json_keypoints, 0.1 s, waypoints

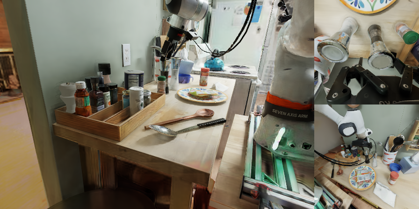R 530 -233 184, 34 2 -94, -8 100 -1, 81. Camera 109 649 293, 43 -83 -35, -88 -47 3
{"arm": {"points": [489.6, -234.6, 296.5, 534.3, -283.2, 184.2, 526.1, -182.4, 182.9]}}

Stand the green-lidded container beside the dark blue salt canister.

{"arm": {"points": [477.1, -220.9, 343.7, 520.9, -267.4, 230.4, 513.7, -167.1, 231.0]}}
